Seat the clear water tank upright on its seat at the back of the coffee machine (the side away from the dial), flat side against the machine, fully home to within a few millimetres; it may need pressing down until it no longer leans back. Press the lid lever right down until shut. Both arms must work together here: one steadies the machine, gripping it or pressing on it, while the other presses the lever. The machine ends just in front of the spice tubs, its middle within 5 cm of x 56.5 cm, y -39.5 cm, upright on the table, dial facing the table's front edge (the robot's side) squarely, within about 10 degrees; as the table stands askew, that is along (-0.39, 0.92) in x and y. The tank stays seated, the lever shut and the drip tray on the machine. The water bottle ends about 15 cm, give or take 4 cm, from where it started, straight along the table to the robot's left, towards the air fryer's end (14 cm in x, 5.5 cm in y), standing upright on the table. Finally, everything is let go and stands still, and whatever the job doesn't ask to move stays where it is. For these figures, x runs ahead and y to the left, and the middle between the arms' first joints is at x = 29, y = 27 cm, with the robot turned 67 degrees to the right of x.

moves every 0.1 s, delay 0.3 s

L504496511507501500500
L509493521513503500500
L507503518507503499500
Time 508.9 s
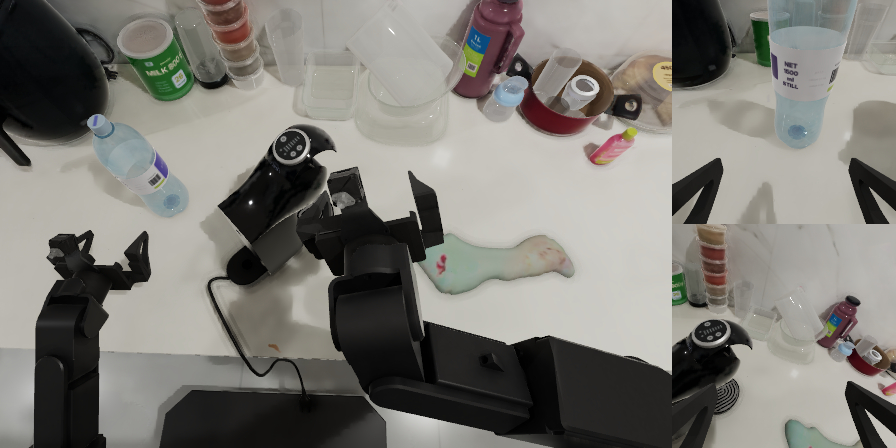C566 R508601309500534594596473510099e576607249 L398660319503532595600499497099e384676203

L508504518506503499500
L508499517508503500500
L508502514504503499500
L507501513504502499500
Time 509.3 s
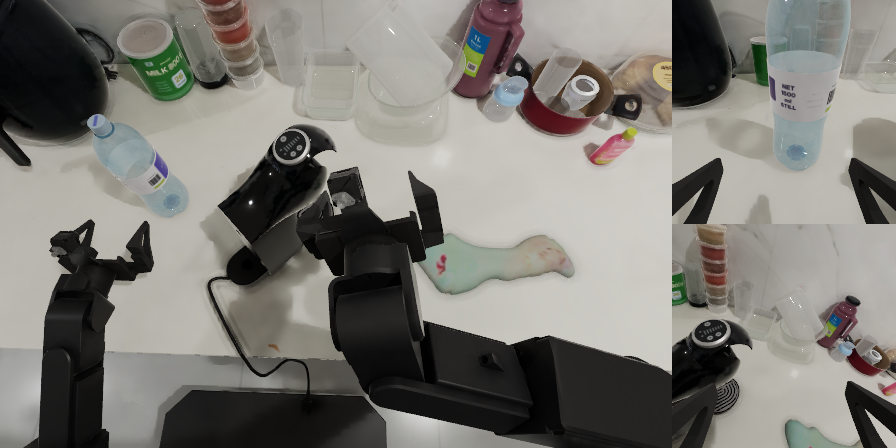C566 R508601309500534594596473510099e576607249 L398657324504517599600500496099e384676205

L506499512505502500500
L507501511503502499500
L507501510503502499500
L507500510503502500500
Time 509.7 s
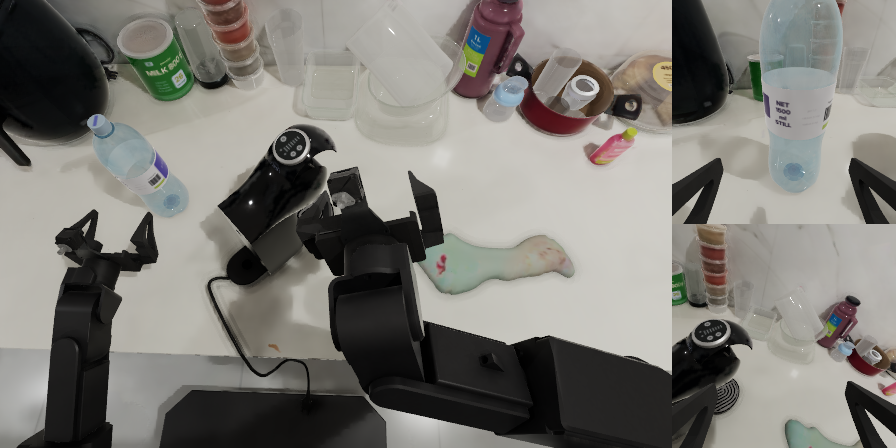C566 R508601309500534594596473510099e576607249 L400657328506509599600500494099e384676208

L507501510503502500500
L506500510503502499500
L506501510503502499500
L506501508
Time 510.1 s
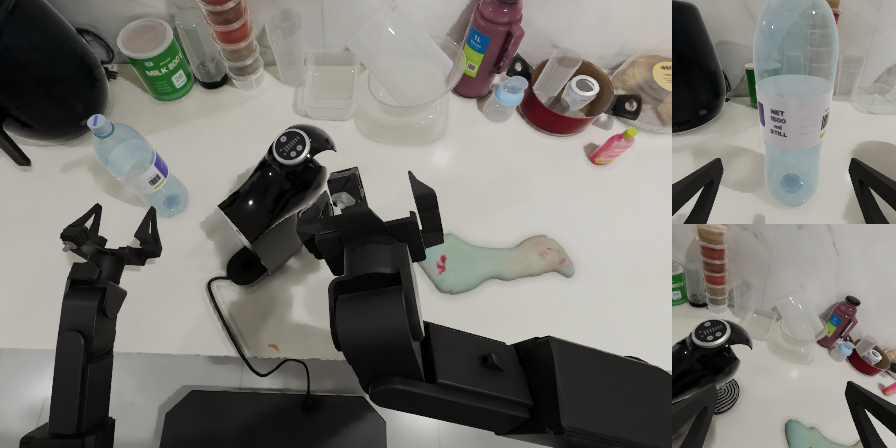C566 R508601309500534594596473510099e576607249 L401656331507503600600500493099e384676210

L505502506
L504501503
L505500503
L504500503
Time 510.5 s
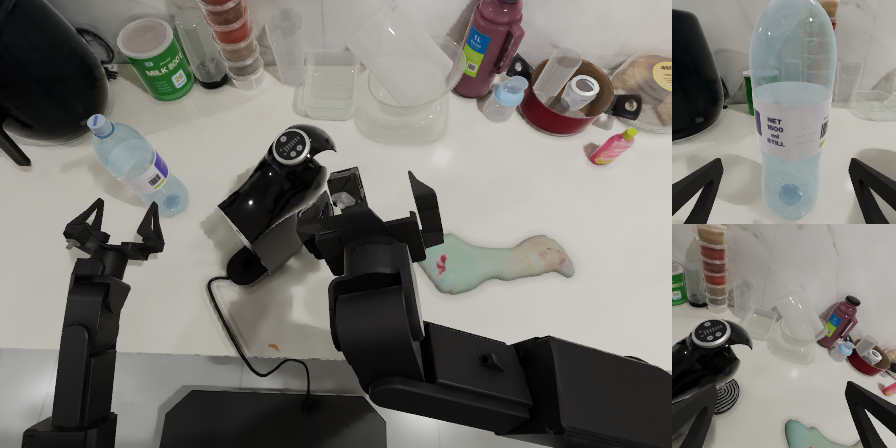C566 R508601309500534594596473510099e576607249 L401656333508500600600500492099e384676211

L504500503
L503500503
L502501502
hold
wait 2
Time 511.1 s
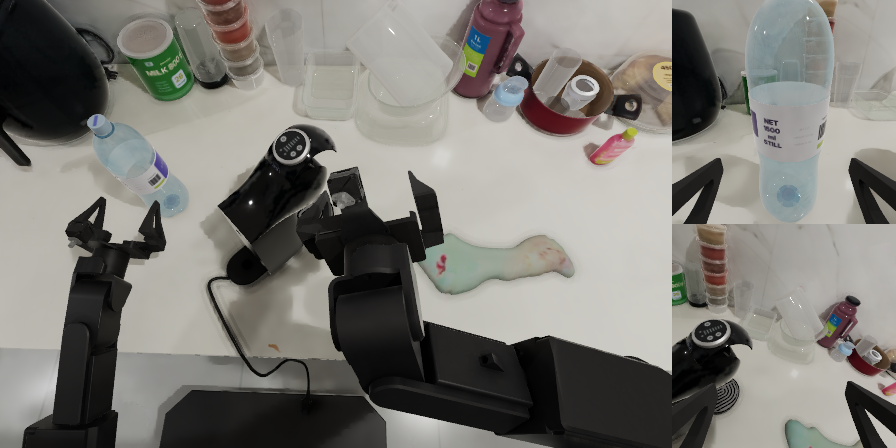C566 R508601309500534594596473510099e576607249 L402656333509500600600500491099e384676212

hold
L502499515
L505499529
L505498527
L504501522
L503506520
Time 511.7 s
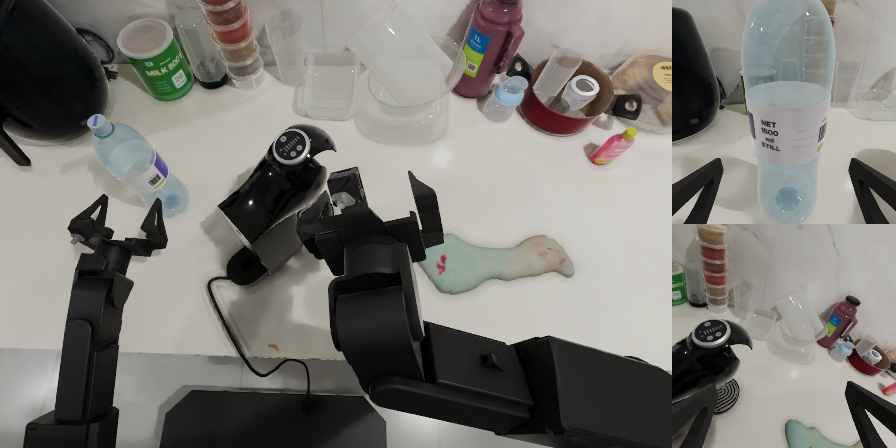C566 R508601309500534594596473510099e576607249 L403656339509500600600500491099e384675216

L502506522
L503500520
L502501511
L502504508
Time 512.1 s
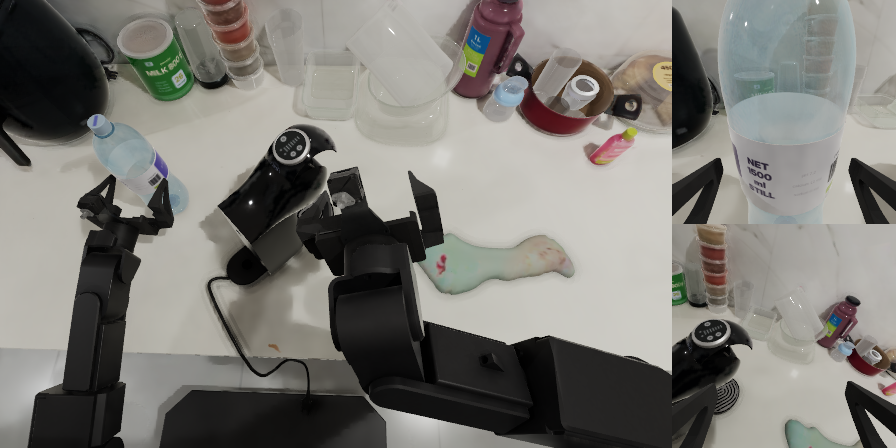C566 R508601309500534594596473510099e576607249 L404656346509500600600500491099e385674224

L503504508
L502502508
L502500504500500500474
L501502501500500500474
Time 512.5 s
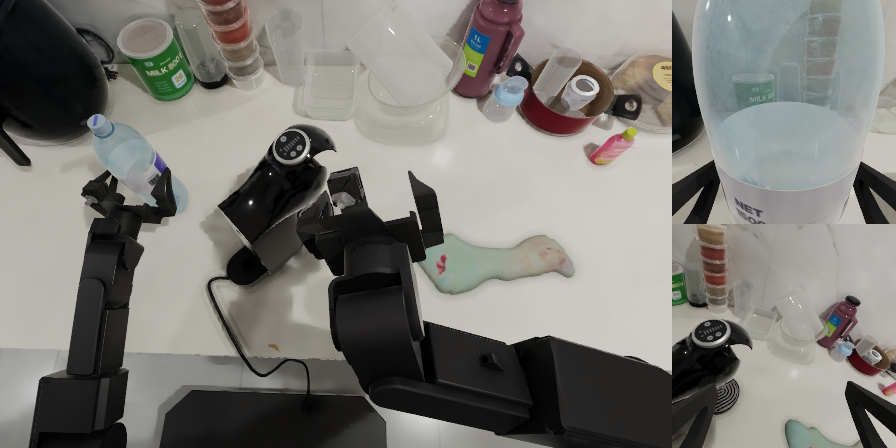C566 R508601309500534594596473510099e576607249 L405656351509500600600499491099e386673229

L501502500500500500486
L501502500499500500493
L501502499499500500493
L501501499500500500493
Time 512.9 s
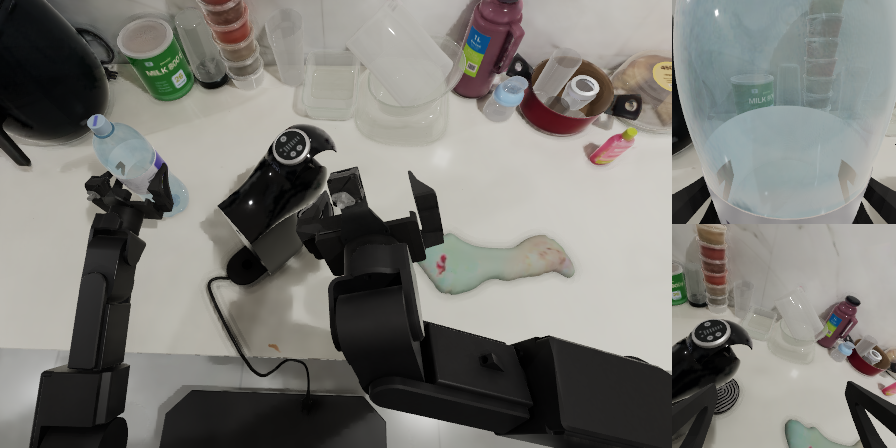C566 R508601309500534594596473510099e576607249 L405655353509500600600499491081e386673231

L501493499
L501486500
L501485499
L501487498
L501488498
L501489498
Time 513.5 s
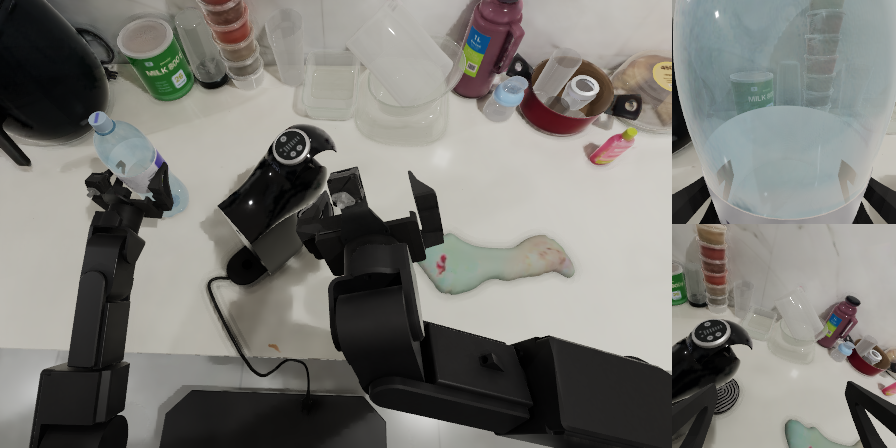C566 R508601309500534594596473510099e576607249 L405655353509502600600500491081e386672231

L501488498
L501488498
L500491498
L500496499
hold
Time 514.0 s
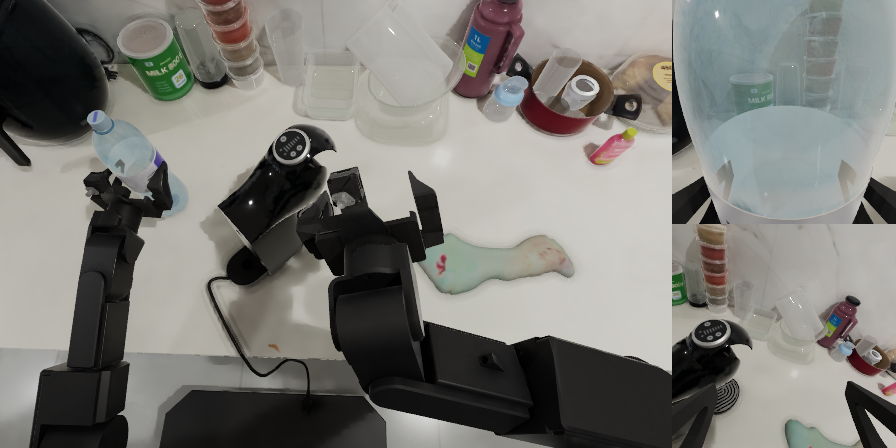C566 R508601309500534594596473510099e576607249 L405653353510501600600500490081e386672231

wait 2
R500505497497496497500 L484498500500498500490
R500509494493492494500 L469497499500497500490
R506507493493493494500 L462496499500496501490
R507503492495493494500 L454497499500495502490
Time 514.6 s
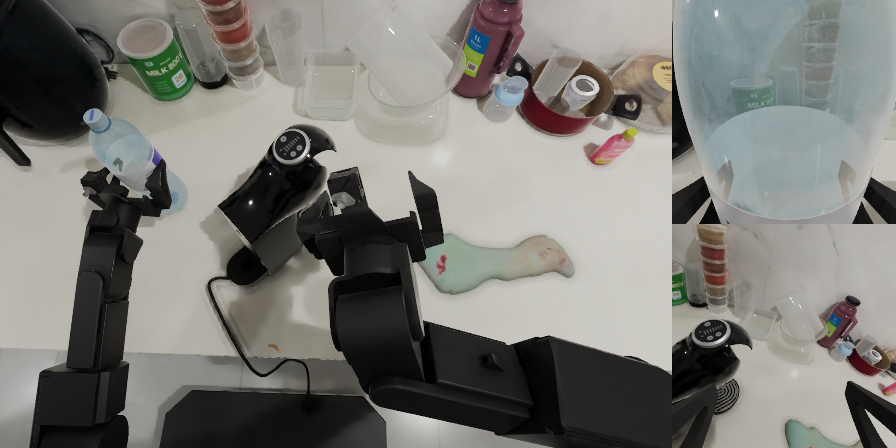C566 R506602309497536593595472514099e577607247 L405652353510500600600499490081e385672231

R504504491495492493500e514479482 L453498499500495501490
R504502492495493494500e512479485 L458499499500496502490
R504504492495492493500 L457502499499496502490
R502508492493491493500 L455505499498496501490
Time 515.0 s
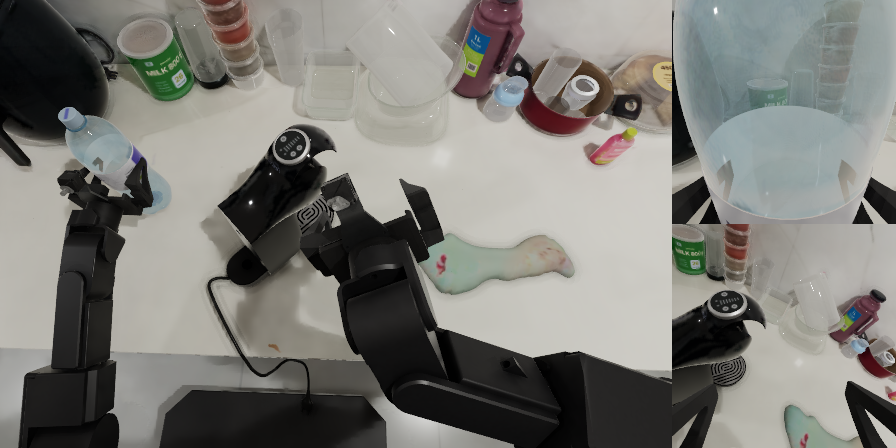C566 R507607307489547587590467529099e581603242 L393651353505500600600498495081e381672231

R506505494494493493500 L455506499499496501490
R506505495494492493500 L454512500498496502490
R506508494492490492500 L454517500497496501490
R510508496491491490500 L462521500497496501490
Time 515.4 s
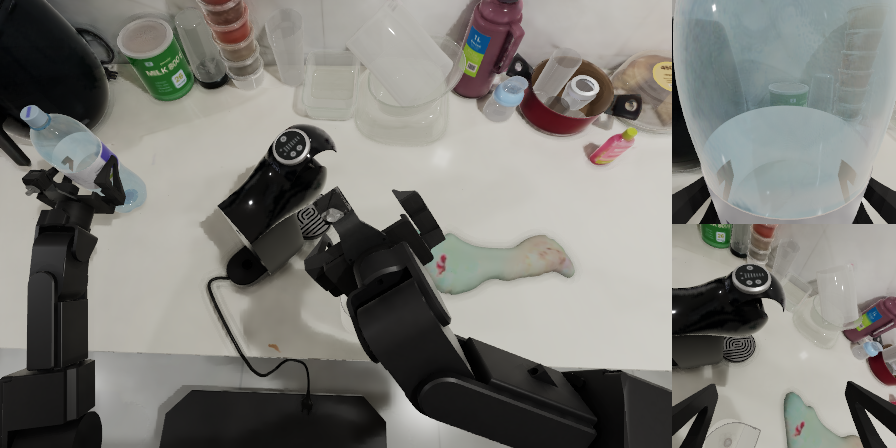C566 R505611303482558580581462545099e584597237 L380648352502498600600499498081e375670230

R511507498491492490500 L471523500497497501490
R509509497491491491500 L483523500497498501490
R509511497490491491500 L484522499497498501490
R510512496490491491500 L486516498497499501490
